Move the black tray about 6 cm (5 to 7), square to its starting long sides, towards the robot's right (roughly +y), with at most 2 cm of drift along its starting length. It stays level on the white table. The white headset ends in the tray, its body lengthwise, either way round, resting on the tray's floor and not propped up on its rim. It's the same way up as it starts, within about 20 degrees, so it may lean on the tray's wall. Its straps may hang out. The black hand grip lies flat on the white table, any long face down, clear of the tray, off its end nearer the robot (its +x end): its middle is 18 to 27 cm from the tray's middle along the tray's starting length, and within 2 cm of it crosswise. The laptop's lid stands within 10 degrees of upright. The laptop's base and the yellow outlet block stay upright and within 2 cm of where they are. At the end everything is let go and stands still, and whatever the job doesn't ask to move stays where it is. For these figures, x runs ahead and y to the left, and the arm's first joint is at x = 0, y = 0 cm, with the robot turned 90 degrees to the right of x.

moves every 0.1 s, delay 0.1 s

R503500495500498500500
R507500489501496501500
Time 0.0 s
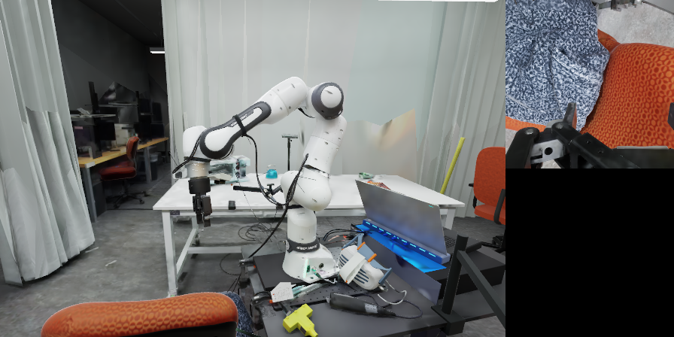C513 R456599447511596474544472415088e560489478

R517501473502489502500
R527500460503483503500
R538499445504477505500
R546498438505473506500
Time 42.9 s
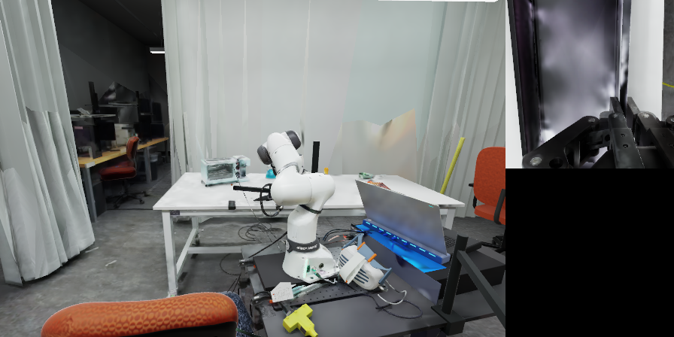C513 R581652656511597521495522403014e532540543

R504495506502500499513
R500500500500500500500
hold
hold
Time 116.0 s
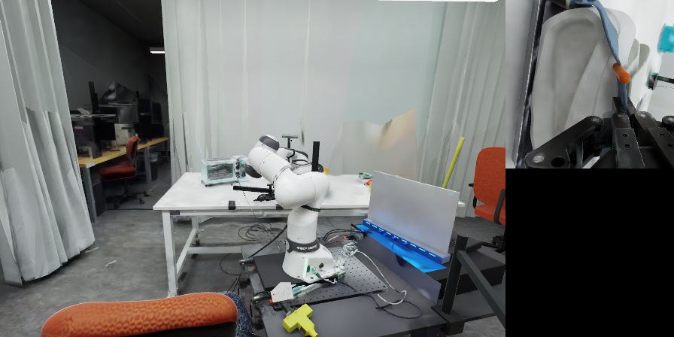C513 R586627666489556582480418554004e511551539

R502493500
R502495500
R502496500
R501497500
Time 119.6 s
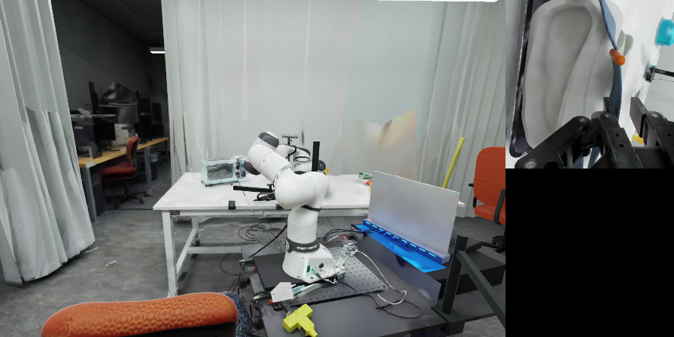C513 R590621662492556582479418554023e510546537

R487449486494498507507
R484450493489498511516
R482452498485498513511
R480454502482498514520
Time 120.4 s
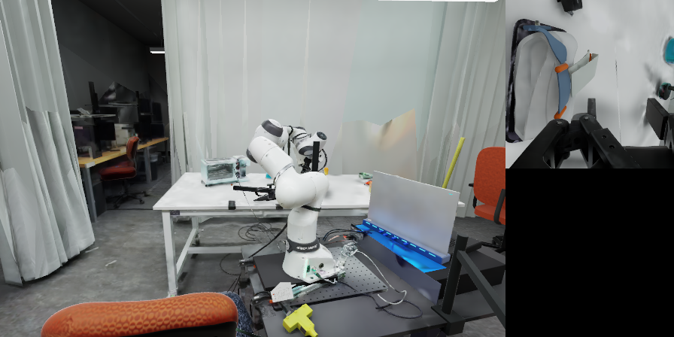C513 R584595661481574564486433573057e514532533

R488477505485500510508
R489484502488500508507
R489490501491500507500
R489496499493501506500
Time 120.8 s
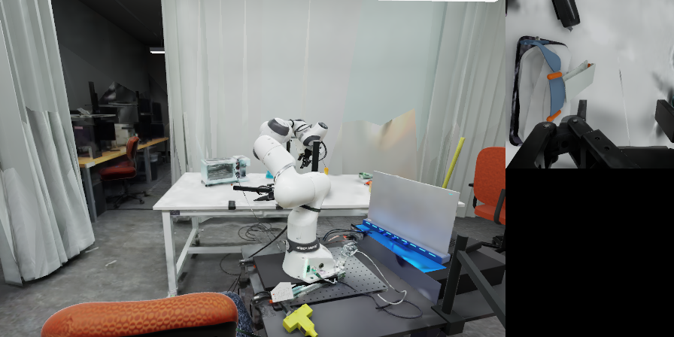C513 R583587663475580555489441580070e521531535

R490500497494501505500
R490502496495501504500
R490503496496500504500
R490503496496500504500
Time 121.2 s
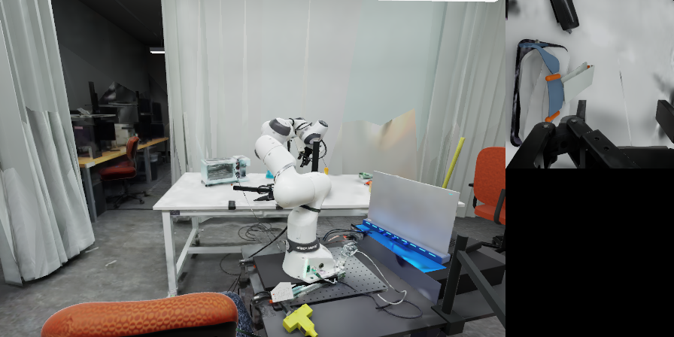C513 R582586663474581553490443582070e523531536

R492503496497500503500
R496502498
R498501499
hold
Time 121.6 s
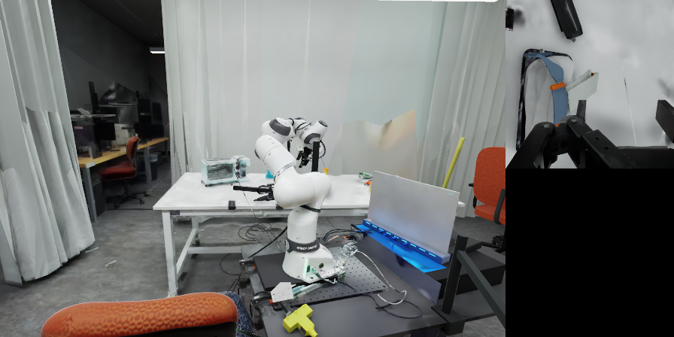C513 R580587663471581551492445583070e523531536

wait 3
R502504497500498498500
R503508495501496497500
R506519488503491493486
R509531482504486489486
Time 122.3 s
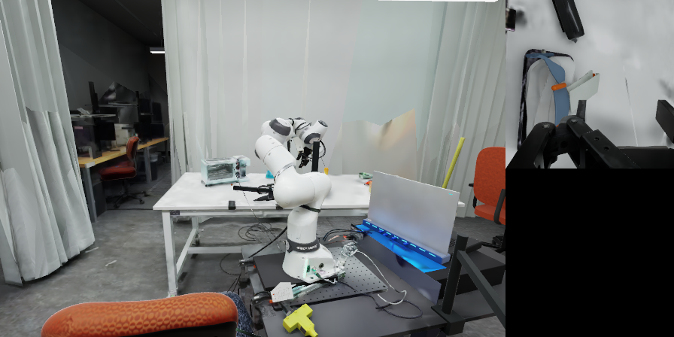C513 R580587662471582550490445583069e523531536

R511545473506480485473
R512554468508476482483
R512558466510474480469
R513558467511474480477
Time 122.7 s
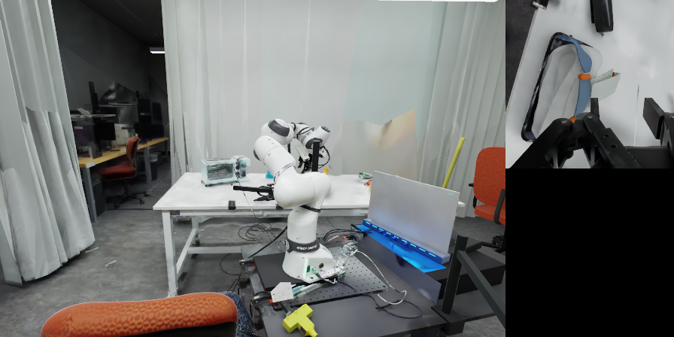C513 R584599655472584547466445577043e521532536

R513557469512475480473
R514555471512477481483
R513552477511480483482
R512550481510483484492
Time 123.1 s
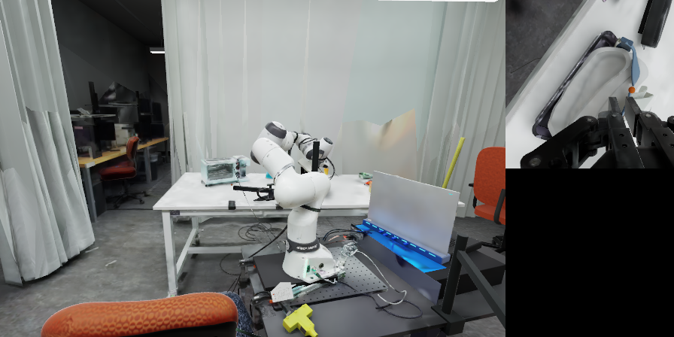C513 R587616646472584546439448559012e518535536

R510547489508488487490
R508545495507492489500
R507543501506496492500
R507541505505498494500
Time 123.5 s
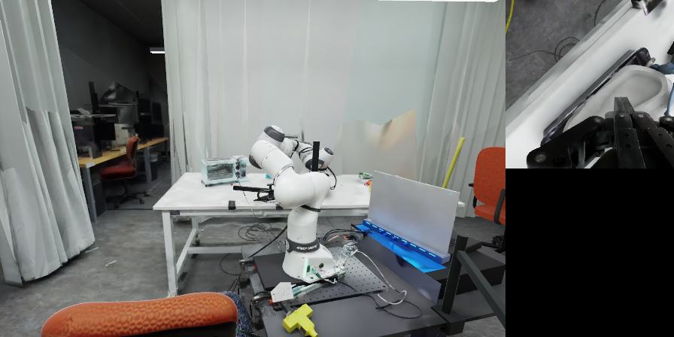C513 R587630642473584546427451547001e516540538

R508540508505500495500
R509538511504500495500
R510535512504501495500
R510532512504501495500
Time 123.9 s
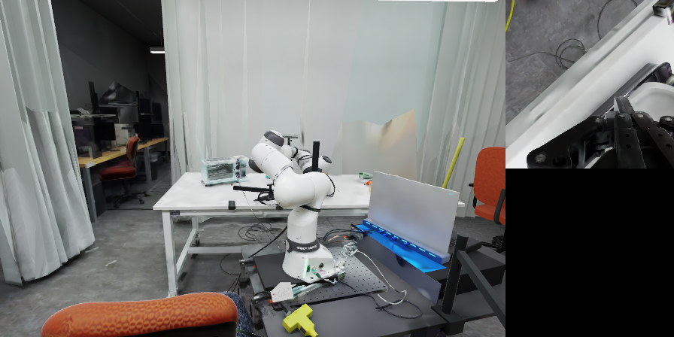C513 R586643643473584547426451546001e516547540

R511526511504501495500
R511522510504501495500
R511516508504501496500
R511511507504501496500
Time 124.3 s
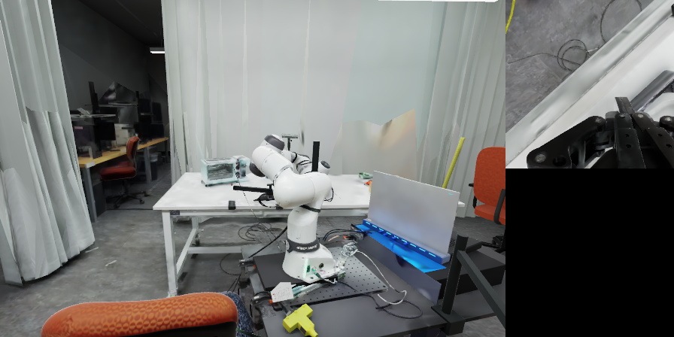C513 R585649645474585546425452546001e517551542

R512507506504501496500
R512504505505501496500
R512503504505501496500
R512503504504501496500
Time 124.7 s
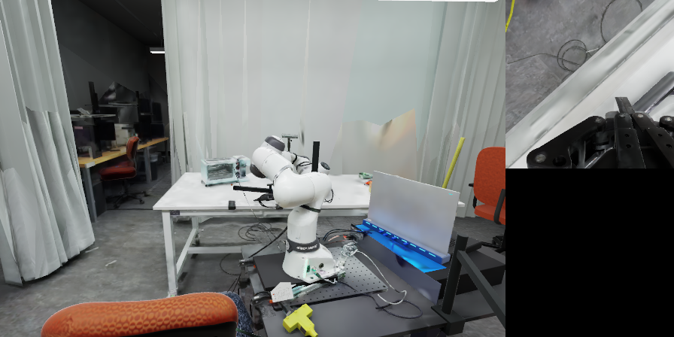C513 R585651645474584547425451546001e518552542

R511503503504501496500
R509503502503501496500
R506502501502500497500
R503501500
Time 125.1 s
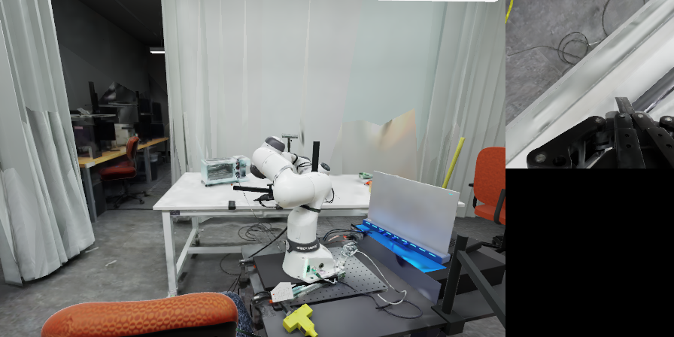C513 R588652646476584549424452545001e518553543

hold
hold
hold
hold
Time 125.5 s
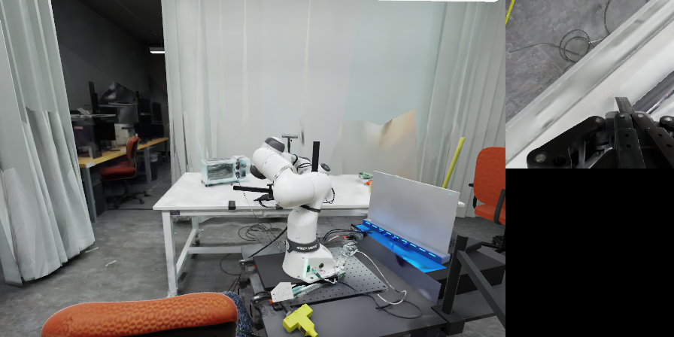C513 R588652647477584550424453544001e518553543

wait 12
R499500500
R499500502
R500500505
R500500509
R500500510
R501501511
R503502511
R504503510
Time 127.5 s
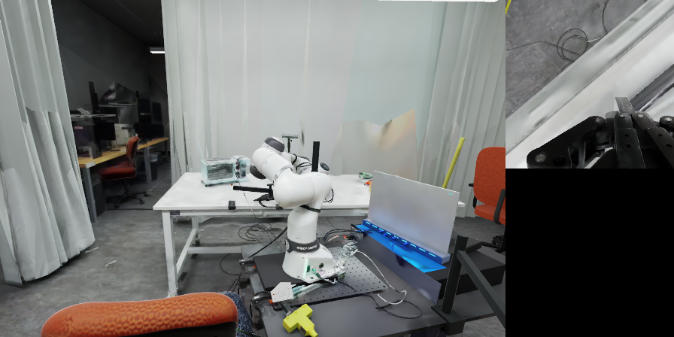C513 R587651648477583550423453543001e517553543

R505504510
R505505510
R505506509
R505507508
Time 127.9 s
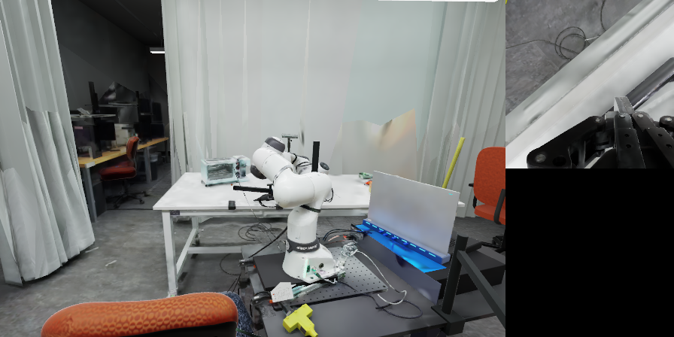C513 R587650650477583551423452543001e518553543

R504507506
R504507505
R504507505
R504507505
